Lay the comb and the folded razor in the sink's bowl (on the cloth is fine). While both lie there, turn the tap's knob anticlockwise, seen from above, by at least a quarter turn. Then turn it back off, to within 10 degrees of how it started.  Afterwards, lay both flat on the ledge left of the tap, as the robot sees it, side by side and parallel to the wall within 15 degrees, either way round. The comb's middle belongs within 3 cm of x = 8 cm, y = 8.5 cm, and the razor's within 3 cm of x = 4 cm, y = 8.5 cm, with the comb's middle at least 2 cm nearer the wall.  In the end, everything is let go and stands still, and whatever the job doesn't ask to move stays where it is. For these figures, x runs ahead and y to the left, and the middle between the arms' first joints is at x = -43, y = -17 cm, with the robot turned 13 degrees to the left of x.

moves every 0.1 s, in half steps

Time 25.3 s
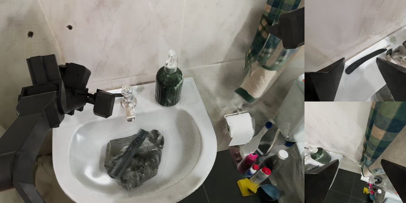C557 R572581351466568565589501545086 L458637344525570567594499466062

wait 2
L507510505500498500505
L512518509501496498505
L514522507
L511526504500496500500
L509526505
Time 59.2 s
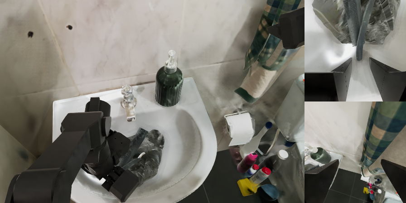C557 R572581351466569565589501545086 L470657288501599488579492439033

hold
L502512501501502498500
L499524502503502497500
L499526502504502495500
L500524500
L502520501
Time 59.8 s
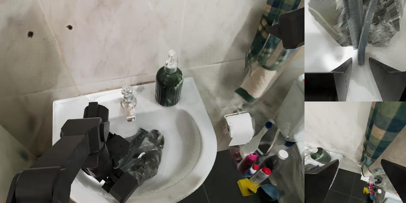C557 R572581351466569565589501545086 L470661288503599490578492438033

L501518498
L501510498500500500494
L501504498500502500494
L500502500500500500489
L498500499500500500489
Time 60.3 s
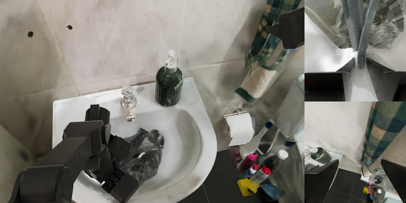C557 R572581351466569565589501545086 L470663288503600490578492438019

L498500499500500500489
L501500498500500500492
L501502498500500500495
L500500500500500500493
L498500499500500500495
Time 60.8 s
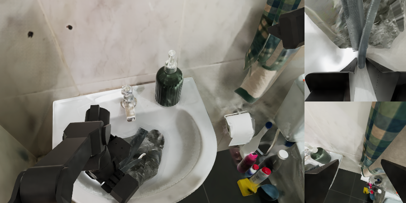C557 R572581351466569565589501545086 L470663288503600490578492438014

L500500500500500500495
L500488500500500500504
L500476500
L499478502
L500478500
